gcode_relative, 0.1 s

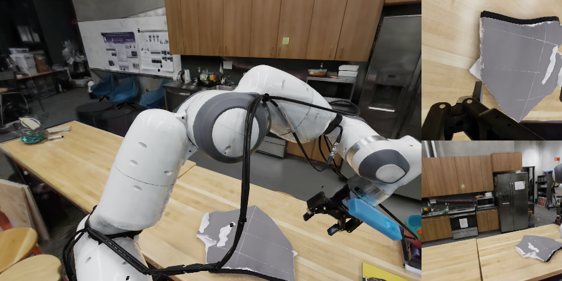R 443 -321 198, -17 50 -85, -28 80 53, 88. Camera -125 -302 742, 77 46 -44, 50 -87 -4

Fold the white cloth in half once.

G91 G1 X-0.5 Y0.3 Z-0.6
